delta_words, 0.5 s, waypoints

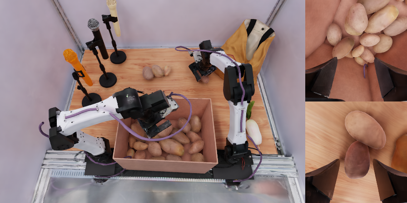R 252 922 667, -8 94 33, 86 -10 49, 74. L -48 734 284, 29 94 17, 48 1 -88, 80. Camera 947, -5 88 48, 100 5 0

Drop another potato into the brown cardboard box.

R right 1 up 1 tipaway 0 close 54 L left 2 up 21 away 2 tipaway 1 cw 1 tipright 1 open 1
